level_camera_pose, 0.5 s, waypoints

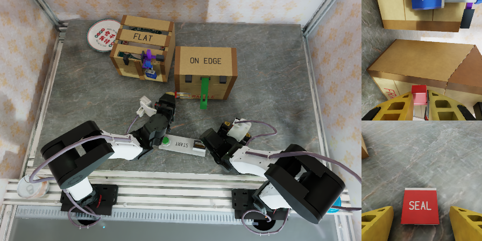R 210 830 240, 43 57 70, 85 0 -52, 64. L -40 744 342, 29 21 93, 2 -98 22, 15. Camera 844, -1 95 32, 100 1 0
R553707310543557570585500448064 L490686335529521593502402522015

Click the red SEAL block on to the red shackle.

R552704310543556571585501448000 L490686335529521593502402522000
